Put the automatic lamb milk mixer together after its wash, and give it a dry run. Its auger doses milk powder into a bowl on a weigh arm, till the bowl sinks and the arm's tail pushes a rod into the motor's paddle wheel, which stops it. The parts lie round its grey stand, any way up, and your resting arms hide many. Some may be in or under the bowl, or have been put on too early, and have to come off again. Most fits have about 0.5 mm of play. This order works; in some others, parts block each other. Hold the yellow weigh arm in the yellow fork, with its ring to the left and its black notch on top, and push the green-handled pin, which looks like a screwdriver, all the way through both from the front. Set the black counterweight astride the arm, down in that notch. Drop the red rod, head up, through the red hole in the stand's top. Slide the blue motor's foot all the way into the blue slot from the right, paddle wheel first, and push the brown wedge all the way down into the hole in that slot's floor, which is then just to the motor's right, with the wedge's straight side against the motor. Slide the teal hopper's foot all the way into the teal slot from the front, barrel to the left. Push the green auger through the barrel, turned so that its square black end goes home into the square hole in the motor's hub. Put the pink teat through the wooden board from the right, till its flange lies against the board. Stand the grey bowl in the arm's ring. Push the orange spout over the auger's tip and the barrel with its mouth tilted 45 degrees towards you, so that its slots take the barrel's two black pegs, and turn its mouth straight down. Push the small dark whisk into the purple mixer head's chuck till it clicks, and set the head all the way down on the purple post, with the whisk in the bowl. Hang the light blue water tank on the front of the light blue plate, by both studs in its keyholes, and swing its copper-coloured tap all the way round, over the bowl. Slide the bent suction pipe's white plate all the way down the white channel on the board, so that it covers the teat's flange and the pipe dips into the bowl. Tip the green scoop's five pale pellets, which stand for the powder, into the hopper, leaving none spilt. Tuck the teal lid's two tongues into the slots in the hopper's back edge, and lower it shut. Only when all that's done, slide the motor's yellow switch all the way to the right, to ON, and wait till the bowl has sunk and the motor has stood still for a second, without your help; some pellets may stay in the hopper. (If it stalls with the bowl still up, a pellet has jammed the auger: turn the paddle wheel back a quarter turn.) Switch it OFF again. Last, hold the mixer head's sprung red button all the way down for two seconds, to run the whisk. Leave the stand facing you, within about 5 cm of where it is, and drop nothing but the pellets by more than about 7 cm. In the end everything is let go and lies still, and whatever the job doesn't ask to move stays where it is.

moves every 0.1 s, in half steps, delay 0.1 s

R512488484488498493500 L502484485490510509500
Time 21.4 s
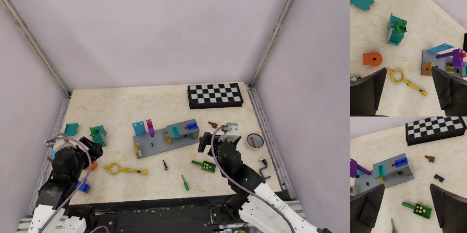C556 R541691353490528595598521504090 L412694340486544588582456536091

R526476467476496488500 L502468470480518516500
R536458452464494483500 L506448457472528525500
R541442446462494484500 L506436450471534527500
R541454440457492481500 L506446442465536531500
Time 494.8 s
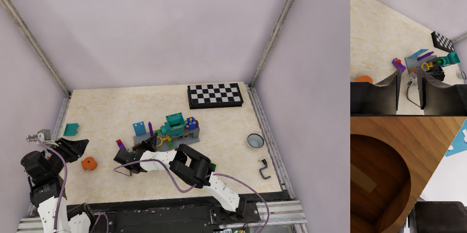C556 R477716373521533592437433539000 L407684346517520596581442498032

R500490508506504505500
R500490508506502505500
R492490502504502505500
R483492499504502505500
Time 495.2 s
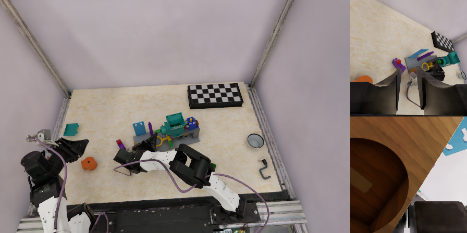C556 R477715373521532592437432538000 L407684346517520596581442498032

R474492495
R466494491
R464502490
R473532481495496489500
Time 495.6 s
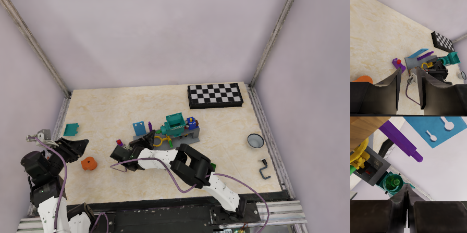C556 R474708374521529593444425536000 L407684346517520596581442498032

R479556477488496481500
R478562475487494479500
R471554473487494483500
R471546471488492487500
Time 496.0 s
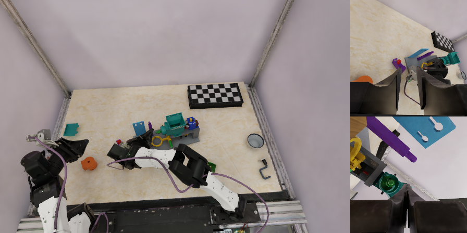C556 R472708375523528593444425536000 L407684346517520596581442498032

R473544471488492487500
R479546473490492486500
R484550475489492484500
R485552477489494484500
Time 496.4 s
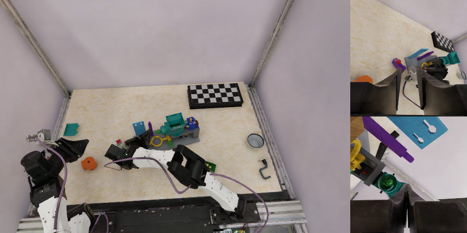C556 R470707374523528593445425536000 L407684346517520596581442498032

R485552477489492484500
R485552477487492485500
R487546479490492486500
R493534483491494490500
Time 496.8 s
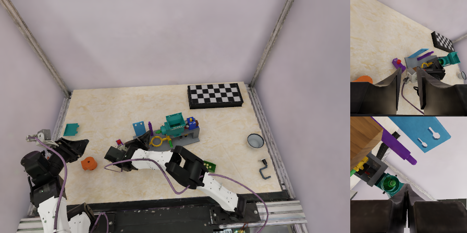C556 R469711373523528593442427536000 L407684346517520596581442498032

R498520492493498496500
R502510499494500500500
R501508504
R499504504
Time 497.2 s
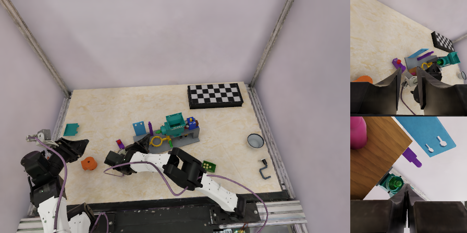C556 R469714371523529593438431537000 L407684346517520596581442498032

R499502504
R499500504
hold
hold
